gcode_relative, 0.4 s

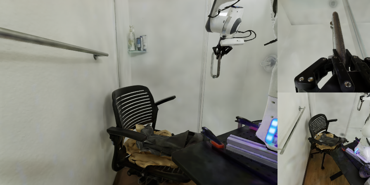R 560 -452 421, 47 -31 -83, 56 83 0, 20. Camera -156 574 396, 89 -40 -21, -42 -91 -4

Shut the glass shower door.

G91 G1 X20.3 Y-10.2 Z-1.3 A0.2 B-0.2 C-2.3 S0.0
